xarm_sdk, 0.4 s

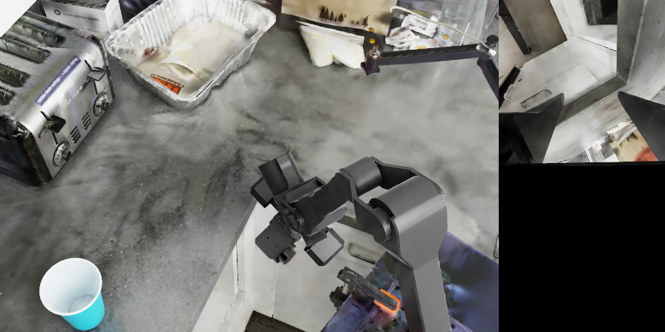R 369 -185 19, 31 -37 -88, 93 -6 36, 85. Camera 69 317 1022, 36 -44 -82, -78 -63 0
arm.set_servo_cartesian([369.2, -184.9, 18.9, 157.7, 18.8, 78.8])
arm.set_gripper_position(845)

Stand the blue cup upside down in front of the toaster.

arm.set_servo_cartesian([356.7, -144.1, 110.4, 147.7, 11.8, 61.6])
arm.set_gripper_position(850)
